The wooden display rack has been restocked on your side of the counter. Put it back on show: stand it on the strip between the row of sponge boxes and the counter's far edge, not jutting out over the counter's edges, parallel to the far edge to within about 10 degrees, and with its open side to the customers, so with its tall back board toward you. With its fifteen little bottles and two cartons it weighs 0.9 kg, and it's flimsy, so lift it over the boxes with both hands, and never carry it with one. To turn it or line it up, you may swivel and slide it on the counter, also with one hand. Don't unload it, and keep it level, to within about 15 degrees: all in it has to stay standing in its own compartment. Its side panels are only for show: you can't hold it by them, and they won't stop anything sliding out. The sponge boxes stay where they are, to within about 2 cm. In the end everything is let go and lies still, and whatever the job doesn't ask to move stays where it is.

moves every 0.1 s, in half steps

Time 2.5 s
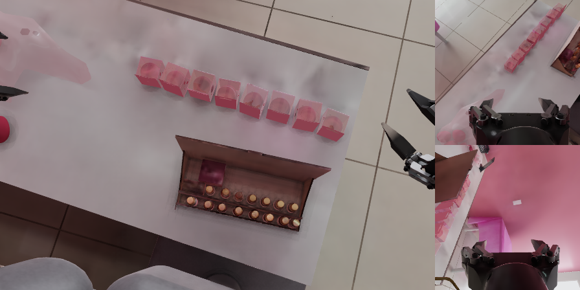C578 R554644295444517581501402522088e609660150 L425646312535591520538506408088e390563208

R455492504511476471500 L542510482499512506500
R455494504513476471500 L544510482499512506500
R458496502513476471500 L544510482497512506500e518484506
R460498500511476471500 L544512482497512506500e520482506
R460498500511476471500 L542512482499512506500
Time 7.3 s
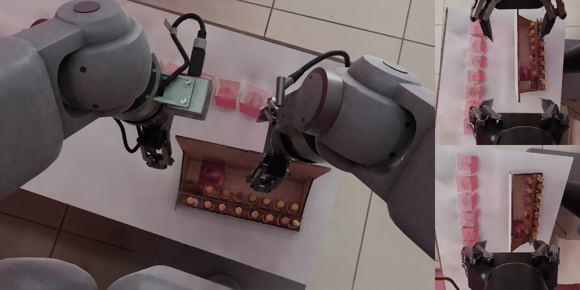C578 R508667284471595511477504403088e574547215 L480667291515599501478504403088e418545233

R488534495500500504462 L503536490498500502461
R486534501499500506462e525520537 L507536495500500500461
R486536497499498506472e530524539 L505536490498502500472e501502532
R488528499499498506491 L505528492498500500491e499504528
R490522499 L503522494
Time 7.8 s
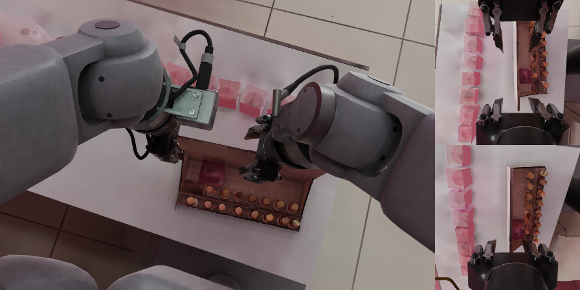C578 R505675285467594511477503403051e578551222 L482674291515599501478504403050e420545239

R496512500 L501514494
R496510498502500502468e519514512 L501512494500500502468
R494512499502500502468e525518514 L500512496500500502468
R494514497500500502478 L498514496498500502478
R494510499500500502494 L500512498498500500494
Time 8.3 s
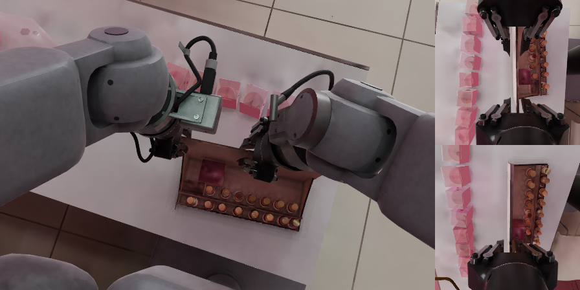C578 R504678285466593512477504403020e580554225 L482677290514599500478503403019e421544242

R494510499 L500512498
R494510499 L500510498
R496508498500500502500e515512509 L500510496
R498504498500500502481e518512506 L500506496500500500481
R500502498500500502481 L500504496500500500481
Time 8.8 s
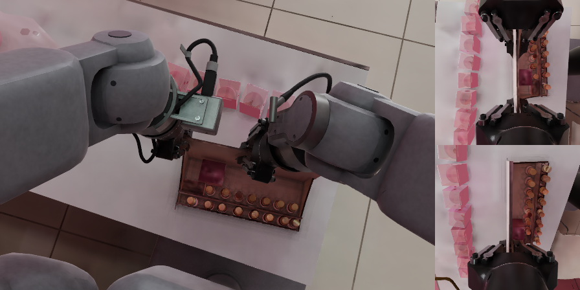C578 R503680285465593512477503403007e582555227 L483679290515599500478503403007e422545243

R500500500500500500489 L500502496500500500490
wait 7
R498498500 L498498500
R500496500
R500492500 L500492500
R500486500 L502488502
R506484503500506498497 L505484507500506498497
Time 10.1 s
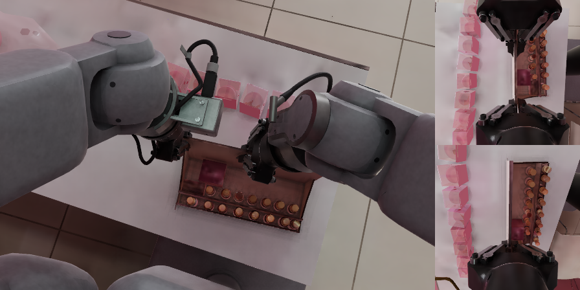C578 R503679284465593511477503403004e582555226 L483678289515599499477503403004e422545243

R508482505500510498497 L511484511500510498497e487506509
R518488506502520500497 L522490520502520498497
R526492504502528500497 L534494523500528498497
R532494501500532500497 L542496524500532498497
R532496501500534500497e482478458 L544496524500534500497
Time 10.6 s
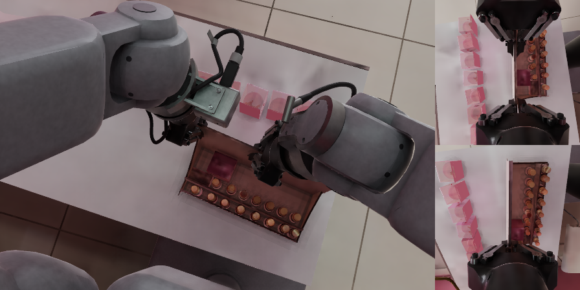C578 R508676285469593517459503409004e583553220 L489676293515599497459503409004e423546249

R532496501500534500497e472474455 L546498523500534500497
R532496501502534500497 L546498523500534500497e521512554
R532496499502534500497 L548498521500534500497e519516554
R532496497500534500497 L549498517500534498497
R530496497500534500497e473482463 L549500515500534498497
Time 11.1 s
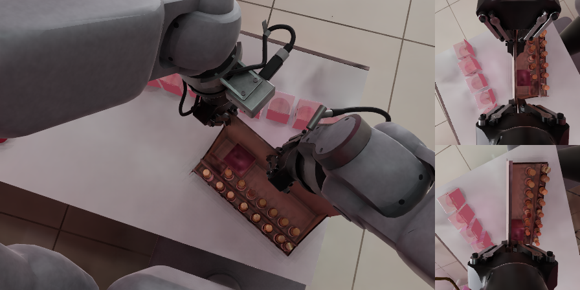C578 R516676284476593526432503427004e578548211 L500676298514599492432503426004e430548262

R528498497502534500497e471482465 L549500515500534500497
R528498497502534500497 L549498511500534500497
R529496495502534500497 L549498509500534500497e521522550
R527496493502534498497 L550498507500534500497e517526552
R527496493500534498497 L552500503500534498497
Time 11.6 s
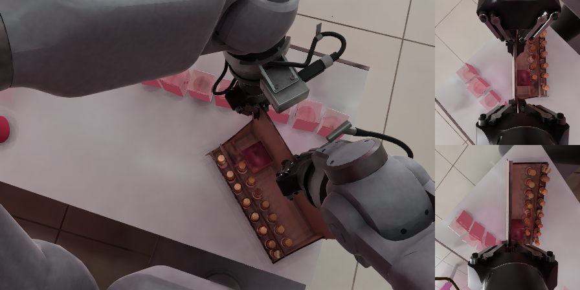C578 R523676281486594533411503454004e570544202 L513676300510599487411503454004e438553274

R525498492500534500497e494496479 L550500501500534498497
R525498492502534500497e504500482 L548500501500534500497
R521496490502534500497 L547498496500534500497e524528542
R521496488502534500497 L547498494500534500497e520534546
R521496490502534498497e495498485 L549500491500534500497
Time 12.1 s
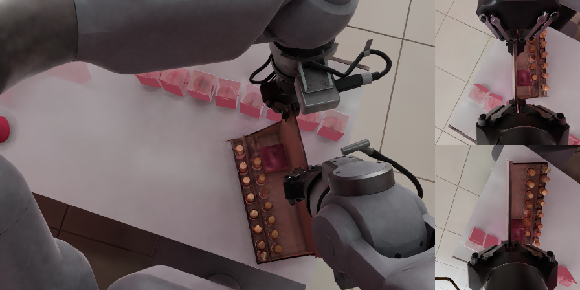C578 R529676278497594535401503485004e566542197 L525676299506599485401503484004e446558282

R521498490502534498497e507502493 L547500490500534500497
R517498488502532500497 L543500488500534500497e527530533
R517496488500532500497 L542500486500532500497e522534538
R513496493500518498497e512504501 L527500491500520498497
R508496497502516498497e525508508 L523500494502516500497
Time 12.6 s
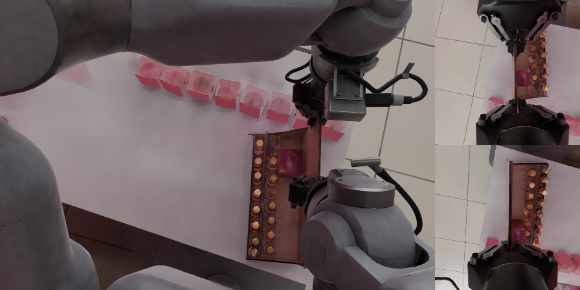C578 R533676275507594535401504510004e565542196 L535676296502599484401504509004e453564289

R504498496502518500497 L521500492502520500497
R504498496502514500497 L517502492500516500497e508526525
R504498498502510500497e517506508 L513502495500510500497e499530530
R506500499502510500497e525508514 L513504493500510500497
R502500500500506502497 L506504497
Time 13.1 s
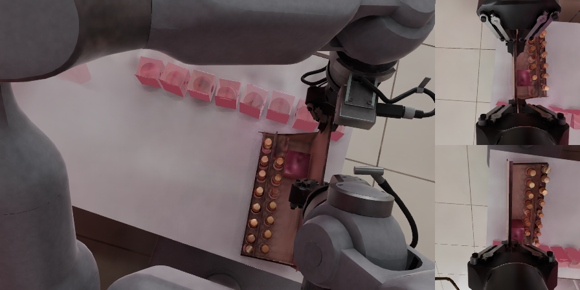C578 R534677273511593534402504521004e569543198 L539676294500599484402504521004e455568293

R500502502 L502504500
R500502504502502500497 L502506500e496518516
R499506506e520508520 L502508502e494520520
R500508504e526510525 L500510500
R498506504 L498508502
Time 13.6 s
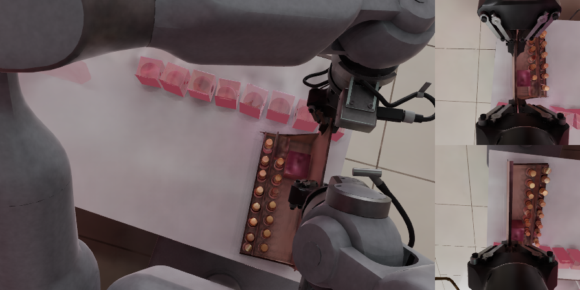C578 R535679273511593534403504522004e571544201 L539678294500599484403503522004e455571295

R498506504504500500497 L498508500502500500497
R498506504 L498508500
R498504502e513506513 L498506500e493508507
Re515506511 L498504498e493508507
L498504498
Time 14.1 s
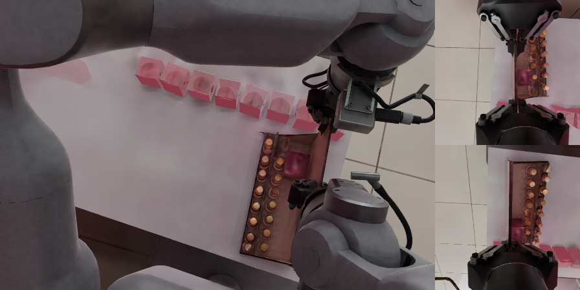C578 R535679273512593536403504523004e573545203 L539679294500599485403503522004e455572296

L498504498
L498504498
L498504498
L498504498
L498504498
R498502500500500500526 L498504498502500500526
R498502500500500500526 L498504498502500500526
R500502500500500500521 L498502498500500500520
R500502498500502500505 L500498500500500500505
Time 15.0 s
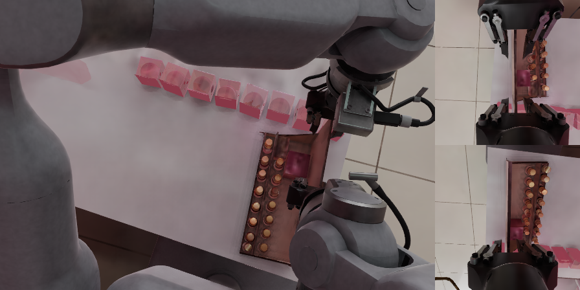C578 R534680273511593536403503522028e573545204 L539679294500599486403503523028e455572296

hold
hold
hold
R500482498500500500535 L500480502500500500535
R498466496500500500535 L500462504500500500535
